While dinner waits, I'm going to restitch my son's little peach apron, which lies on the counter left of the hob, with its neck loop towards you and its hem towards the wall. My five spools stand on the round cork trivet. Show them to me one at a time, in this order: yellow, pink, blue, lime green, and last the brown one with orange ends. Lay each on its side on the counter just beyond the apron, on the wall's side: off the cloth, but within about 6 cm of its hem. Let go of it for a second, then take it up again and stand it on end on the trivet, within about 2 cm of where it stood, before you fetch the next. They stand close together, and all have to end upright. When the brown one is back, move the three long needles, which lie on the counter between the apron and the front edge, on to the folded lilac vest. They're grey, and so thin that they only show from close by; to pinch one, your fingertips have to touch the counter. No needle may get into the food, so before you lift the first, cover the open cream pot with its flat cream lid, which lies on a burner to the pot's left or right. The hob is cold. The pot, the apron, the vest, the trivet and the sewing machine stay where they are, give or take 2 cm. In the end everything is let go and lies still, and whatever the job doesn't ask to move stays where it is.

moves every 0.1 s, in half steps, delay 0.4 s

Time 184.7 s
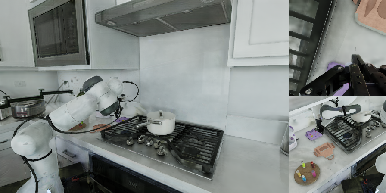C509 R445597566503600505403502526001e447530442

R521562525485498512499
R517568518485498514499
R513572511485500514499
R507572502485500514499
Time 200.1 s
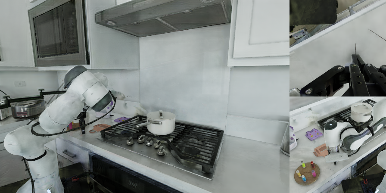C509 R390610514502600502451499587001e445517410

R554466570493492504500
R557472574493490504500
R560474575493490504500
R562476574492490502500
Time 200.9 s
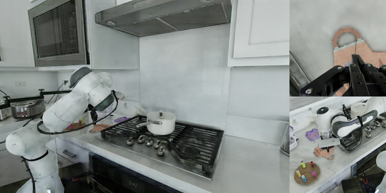C509 R407602535501600503446498584001e446519420

R568486575494490500500
R568488575494490500500
R570492574494490500500
R568494575494490500500
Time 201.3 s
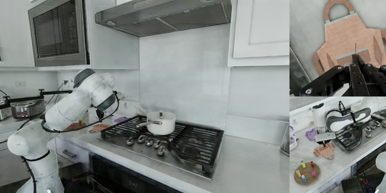C509 R415601546500600503443498582001e446520428

R566498573492490502500
R564502574493490504500
R562508576493490506500
R562512574493490506500
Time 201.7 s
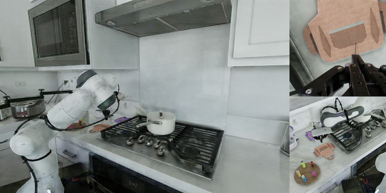C509 R425600557502600503440498580001e444522437

R560520575491490506500
R560526575491490506500
R548526562491490506500
R544532554491490506500
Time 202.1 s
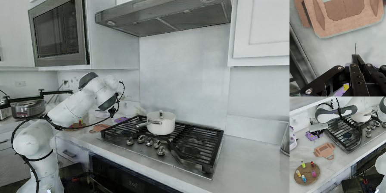C509 R434599568503600504438499578001e443526446

R537534546491490506500
R532532535491490506500
R526534528492490508500
R523534523491490506500
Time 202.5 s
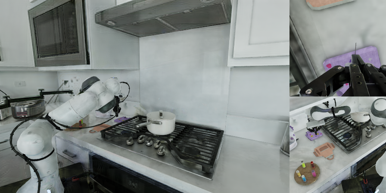C509 R442601579503600504435499576001e440531456

R519534516491490506500
R515534510491490506500
R512534507491490506500
R509532502491492506500
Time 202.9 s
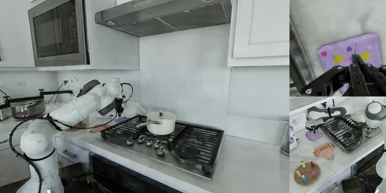C509 R447603585503600504433499574001e438536462

R508532500491490506500
R508532498491490505500
R505534496491490505500
R505534495491492505500
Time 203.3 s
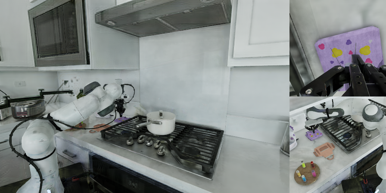C509 R449604588502600504430499572001e437539465

R502532493491494505500
R502530493491494505500
R502528491491496505500
R501526489491496505500
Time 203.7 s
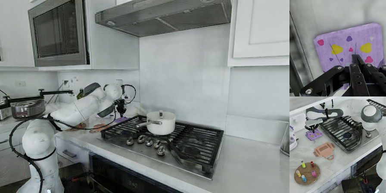C509 R450606589502600504428499570001e436540466

R501526487491496505500
R501526487491496505500
R501526487491496505500
R499522490493498506500
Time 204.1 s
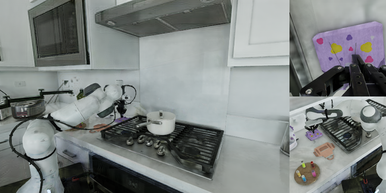C509 R450606590502600504428499569001e436541467

R496516495495498505500
R498508499
hold
R498494501
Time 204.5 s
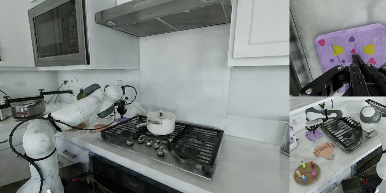C509 R451609588501600501427500569001e436542468

R498494499
R498494499
R497496497
R497496497
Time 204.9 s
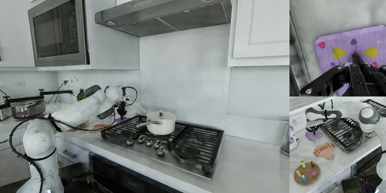C509 R451610588500600500427500568001e436543469

R497496497
R497496497
R497496497
R499496496
R501498496
R501498496
R501498496
R501498498
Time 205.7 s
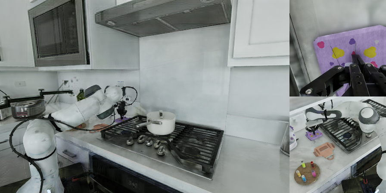C509 R450610589499600500427499568001e435543469

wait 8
R502500499499500498522
R500500500499500498522
R500500500499500498519
R502500499499500498510
